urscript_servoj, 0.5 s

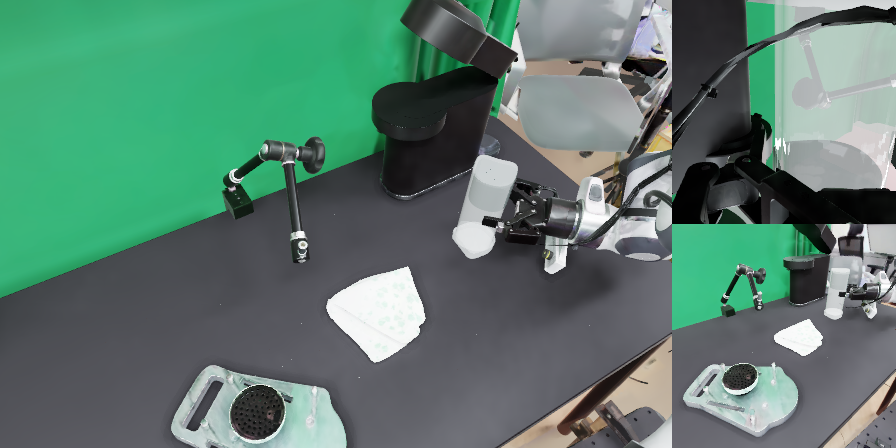R joints -57 59 8 -89 77 88 -148, 584 -281 122, 65 76 1, -76 65 0, 84. Camera 79 272 871, 59 -27 -76, -42 -91 0
servoj([-0.9863, 1.0346, 0.1312, -1.5523, 1.3463, 1.5405, -2.5784])
rq_move(1)

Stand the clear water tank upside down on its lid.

servoj([-1.0126, 1.0356, 0.1091, -1.5453, 1.3205, 1.5113, -2.5819])
rq_move(0)
